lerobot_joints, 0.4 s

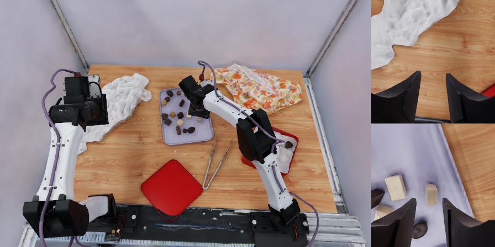R joints 38 135 114 -48 23 47, 439 -18 50, 50 -10 -86, -22 -97 -2, 36. L joints 5 68 71 -54 -1 -1, 288 335 240, 63 7 -77, 12 -99 0, 32. Camera -168 14 976, 51 3 -86, 4 -100 -1
{"right_j1.pos": 37.5, "right_j2.pos": 135.1, "right_j3.pos": 114.2, "right_j4.pos": -47.5, "right_j5.pos": 23.0, "right_j6.pos": 46.6, "right_grip.pos": 42, "left_j1.pos": 5.2, "left_j2.pos": 67.8, "left_j3.pos": 71.2, "left_j4.pos": -53.8, "left_j5.pos": -0.8, "left_j6.pos": -0.7, "left_grip.pos": 37}

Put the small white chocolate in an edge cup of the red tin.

{"right_j1.pos": 37.4, "right_j2.pos": 136.1, "right_j3.pos": 112.9, "right_j4.pos": -46.3, "right_j5.pos": 23.2, "right_j6.pos": 46.8, "right_grip.pos": 42, "left_j1.pos": 5.2, "left_j2.pos": 67.8, "left_j3.pos": 71.2, "left_j4.pos": -53.8, "left_j5.pos": -0.8, "left_j6.pos": -0.7, "left_grip.pos": 36}
